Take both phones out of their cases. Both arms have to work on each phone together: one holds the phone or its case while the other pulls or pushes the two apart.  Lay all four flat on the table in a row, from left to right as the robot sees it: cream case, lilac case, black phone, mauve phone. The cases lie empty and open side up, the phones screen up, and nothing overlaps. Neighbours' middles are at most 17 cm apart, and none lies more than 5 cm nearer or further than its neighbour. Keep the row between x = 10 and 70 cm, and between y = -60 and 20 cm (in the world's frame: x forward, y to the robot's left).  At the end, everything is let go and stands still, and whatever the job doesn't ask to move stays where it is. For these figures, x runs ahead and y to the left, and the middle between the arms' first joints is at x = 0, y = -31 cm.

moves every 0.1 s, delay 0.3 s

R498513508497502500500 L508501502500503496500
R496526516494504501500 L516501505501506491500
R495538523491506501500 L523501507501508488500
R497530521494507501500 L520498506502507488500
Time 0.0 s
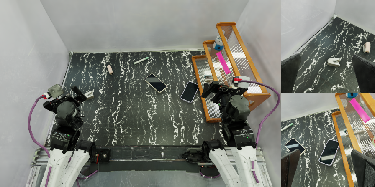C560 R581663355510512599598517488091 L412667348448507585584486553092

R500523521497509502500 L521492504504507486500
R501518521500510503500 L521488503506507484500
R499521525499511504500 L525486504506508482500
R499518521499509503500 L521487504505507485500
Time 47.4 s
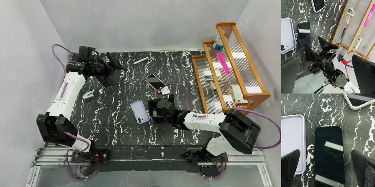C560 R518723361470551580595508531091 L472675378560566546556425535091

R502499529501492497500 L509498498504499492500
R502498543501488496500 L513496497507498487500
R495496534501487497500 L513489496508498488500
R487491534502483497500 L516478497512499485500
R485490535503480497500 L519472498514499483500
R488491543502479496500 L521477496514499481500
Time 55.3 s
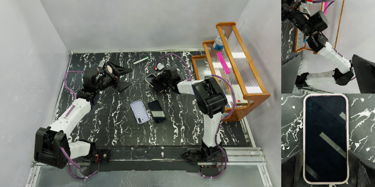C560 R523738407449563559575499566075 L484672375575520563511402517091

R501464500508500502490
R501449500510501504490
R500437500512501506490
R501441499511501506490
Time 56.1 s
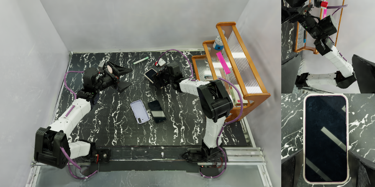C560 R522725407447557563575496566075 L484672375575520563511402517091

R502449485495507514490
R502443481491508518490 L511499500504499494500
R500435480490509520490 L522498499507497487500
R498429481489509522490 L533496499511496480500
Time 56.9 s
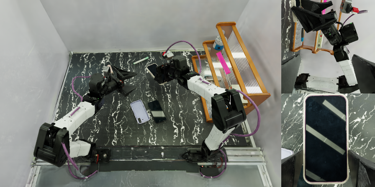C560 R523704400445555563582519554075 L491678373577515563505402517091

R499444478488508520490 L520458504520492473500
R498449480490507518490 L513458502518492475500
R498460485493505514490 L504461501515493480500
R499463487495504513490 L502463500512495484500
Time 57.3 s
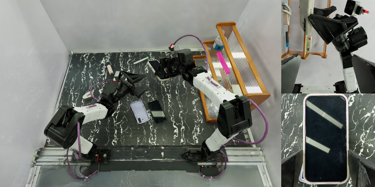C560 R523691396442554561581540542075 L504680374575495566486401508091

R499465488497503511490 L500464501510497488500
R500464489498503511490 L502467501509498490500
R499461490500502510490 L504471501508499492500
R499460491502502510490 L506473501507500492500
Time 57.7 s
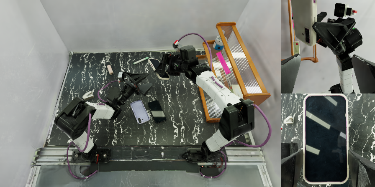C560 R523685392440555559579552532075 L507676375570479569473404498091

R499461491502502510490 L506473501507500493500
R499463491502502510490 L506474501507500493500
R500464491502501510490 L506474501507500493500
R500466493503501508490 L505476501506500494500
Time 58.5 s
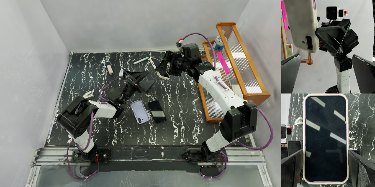C560 R523680390439555557576561523075 L508672375568473568468405494091

R499472495506499505490 L502479500505501495500
R499474496506499505490 L502482499505501495500
R499481498505500504490 L501488499503500497500
R499491501503500502490 L501496499
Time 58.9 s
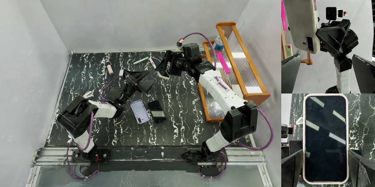C560 R523678389438554557575562522075 L509671375568471568467406493091

R499500504
R499504505
R499504505
R499505504
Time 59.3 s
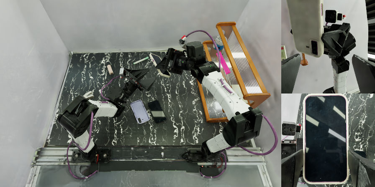C560 R523671387436549559573564526075 L509667375567467567464407490091

R500505504
R500506503
R500507502
R500506501
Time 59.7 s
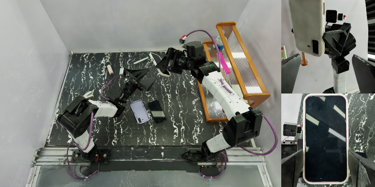C560 R523671388436548560572564527075 L509667375567467567464407490091

R501504501
R501503500
R501502500
R501502500
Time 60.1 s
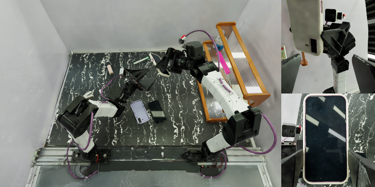C560 R523672388436548559572564526075 L509667375567467567464407490091

R501502500
R501502500
R501502500
R501502500
L502497501501501499500
L505493502
L508490503502501498500
L509491503502502498500
L514490504503503498500
L518488504503503497500
L520483504504504496500
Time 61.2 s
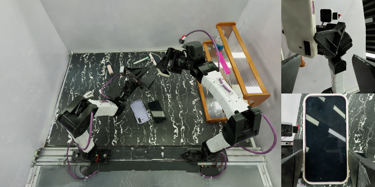C560 R523672388436549560573564526075 L510663376566463566462408487091

L521481503505504496500
R498502497 L515485500504503497500
R494502494498497500490 L510485496504503497500
R491503491497496501490 L506487492504503497500
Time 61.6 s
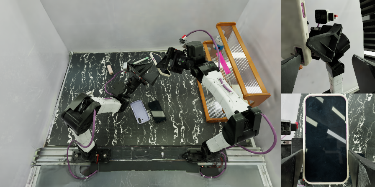C560 R524672389437548561573563525075 L514660379566460564460410485091

R491503491497496501490 L505488492504503497500
R494503493498497501490 L503492493503502498500
R499502497 L502494494502502498500
R502502500 L501496495
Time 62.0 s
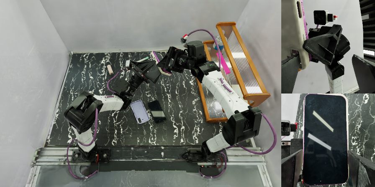C560 R524671390438548562574563525075 L517658380566459563459410484091

R503502501 L500496496
R503502502 L500497497
R504502502 L500498498
R503501502
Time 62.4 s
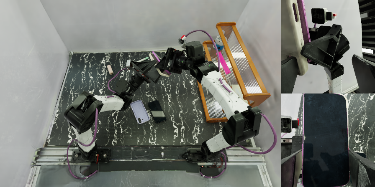C560 R522672388436548559572564527075 L518657379566457561457411484091

R503500502
R502499501
R501499501
R501499501
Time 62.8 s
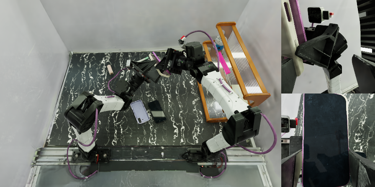C560 R523672388436549559572564526075 L517656378566456561456412483091

R501498502
R501498502
R501498502
R501498502
R501498501
R501498501
R501498502
R501498501
R501498501
R501498501
R501498501 L497505500499499501500
R500498501 L494509499498499502500
R500498500 L491512498498499503500
R500498500 L489516497497498503500
R500498500 L486518496496498504500
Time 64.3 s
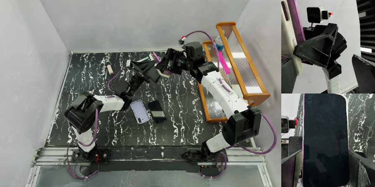C560 R523673388436549559573564525075 L517656378566456561456412483091

R499498500 L485515494497498503500
R499498500 L477519492495497505500
R499498500 L469526491494496506500
R499498500 L469528493493496507500
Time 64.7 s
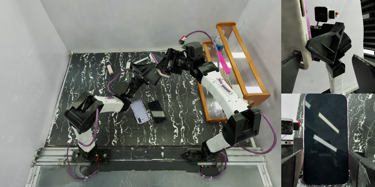C560 R523673388436549559573564525075 L517660378567460562459410486091

R499498500 L463527497492498511500
R499498500 L460524499490500515500
R491505495501499498490 L454522501488503520500
R483512491502500496490 L452522501486505523500
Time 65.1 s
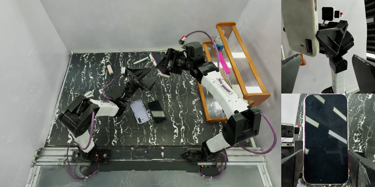C560 R523673388437549559573564525075 L510666375567466566463408490091

R473520486504500493490 L458528500484508525500
R466526480504500491490 L463537500482509527500
R473520484505501492490 L475538499483509523500
R476517488506503492490 L478531498485509521500
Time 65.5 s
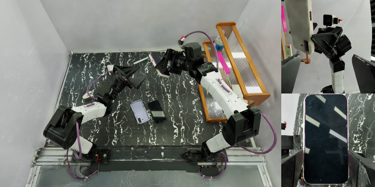C560 R521675388437550560574562526075 L495664377570478568474403495091

R477516491508505493490 L477526496487509519500
R473520489508505492490 L472521496488508519500
R480515491506504494490 L478516496491506514500
R479516492506504493490 L478516494491507514500
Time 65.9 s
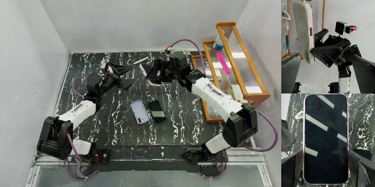C560 R511683381440554558578555530075 L486670378575501566494401509091

R479519495507505493490 L477517493491507515500
R474527493507506491490 L470516495490507516500
R478527492504504492490 L476513496492505513500
R478531492503504491490 L478519493490506513500
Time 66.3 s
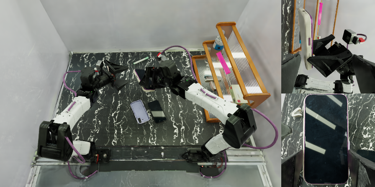C560 R502687376442554561581549533075 L479673379577516561507402516091

R480531494504506490490 L479525492488507514500
R475532493506506489490 L472526495487507516500
R480528493504505491490 L477521495490505512500
R479528492504504491490 L481523491490506512500
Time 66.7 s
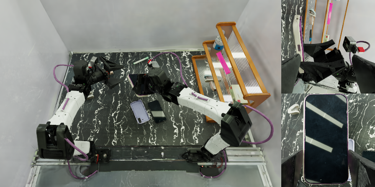C560 R494693371445555564583542535075 L472672380576527558519404520091

R480525495506506491490 L483525488489507513500
R474526494507507490490 L480524491488507515500
R478521495506505492490 L483519493491505511500
R475517493506505493490 L484524490490504512500
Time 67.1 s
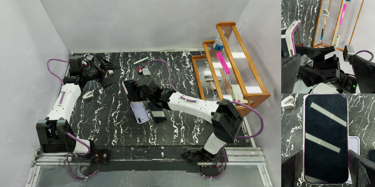C560 R487701367450557565587534537075 L466675381574540554532409525091

R475512497508506494490 L485527489489504514500
R469512497510507493490 L482527492489504516500
R475511497508505494490 L484522494492503513500
R476516493507505493490 L485526491491503514500
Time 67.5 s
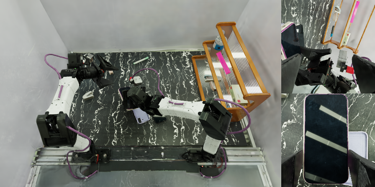C560 R480711361455560566589525538075 L463678380572551548542414528091

R479517494507506492490 L486527490490502515500
R474518495509507491490 L486527493490503517500
R477530493507506488490 L488533492489504521500
R485539491505505486490 L489539490488505524500
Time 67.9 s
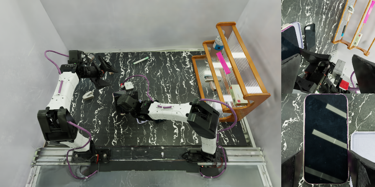C560 R471716358458559569590519539075 L460682380566562543553421531091

R497532497504505487490 L493533488490504519500
R507528503503506488490 L493535488490504520500
R511521506503506489490 L492536489490504522500
R509517506503505491490 L493541489488505526500
